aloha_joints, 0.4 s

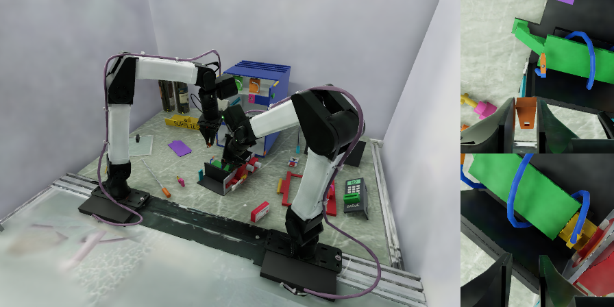R joints 55 86 48 -14 6 38, 205 -9 83, 45 44 -78, 33 -89 -31, 15. L joints -42 104 89 -67 -9 -41, 264 81 134, 21 1 -98, 2 -100 -1, 13. Camera -447 -266 627, 77 29 -58, 35 -94 0
[-0.729, 1.822, 1.559, -1.165, -0.157, -0.724, 0.15, 0.957, 1.494, 0.840, -0.248, 0.109, 0.656, 0.18]

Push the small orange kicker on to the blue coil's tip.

[-0.686, 1.945, 1.573, -1.055, -0.156, -0.695, 0.00, 0.976, 1.451, 0.796, -0.153, 0.197, 0.825, 0.16]
